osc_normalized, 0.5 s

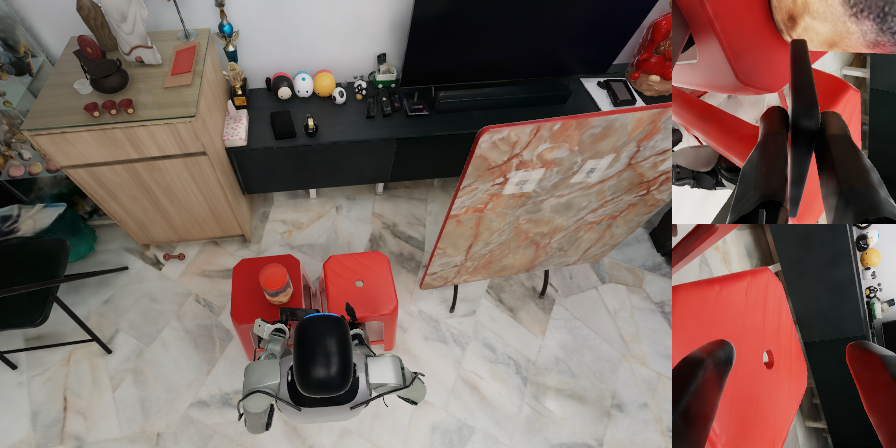R 249 -73 119, 91 20 -36, 40 -26 88, 59. L 247 135 108, 71 -7 -70, 67 -23 70, 12. Camera -129 -22 1289, 54 -3 -84, -5 -100 0

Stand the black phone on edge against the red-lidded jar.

[0.019, -0.136, 0.005, -0.138, 0.054, 0.000, -0.77, 0.036, 0.126, -0.030, -0.164, 0.299, 0.206, 1.00]
